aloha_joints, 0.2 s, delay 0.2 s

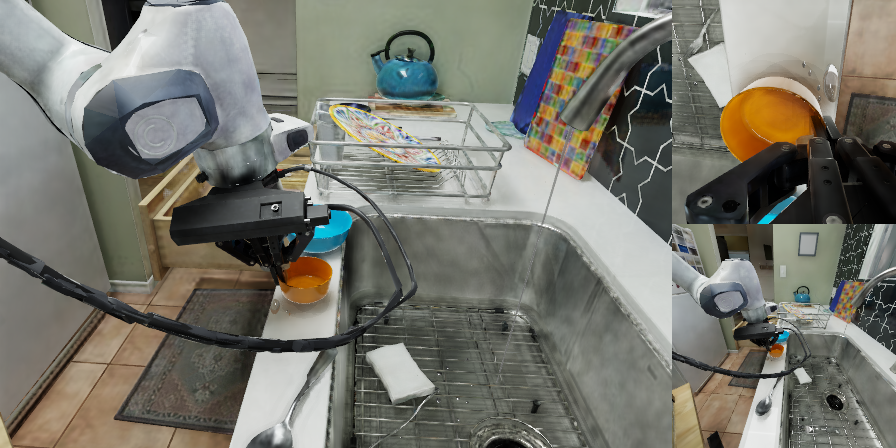R joints -3 -15 2 -151 1 152 -46, 481 -11 37, 25 -1 -97, -67 72 -18, 4. Camera 185 -422 394, 61 63 -48, 73 -69 2
[-0.053, -0.256, 0.035, -2.631, 0.019, 2.655, -0.806, 0.05]

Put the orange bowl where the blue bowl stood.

[-0.059, -0.268, 0.044, -2.637, 0.022, 2.653, -0.807, 0.00]
